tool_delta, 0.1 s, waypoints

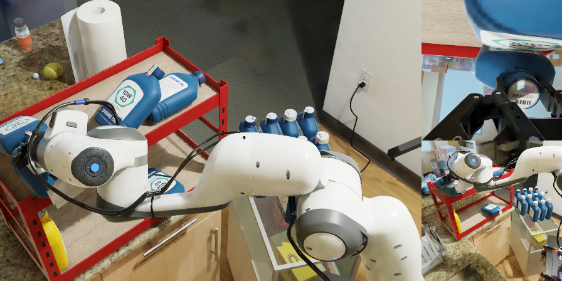R -393 854 827, -58 49 65, -73 6 -68, 44. Camera 1315, 0 72 70, 100 0 0

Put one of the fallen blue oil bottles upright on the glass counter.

R502499500501500501457
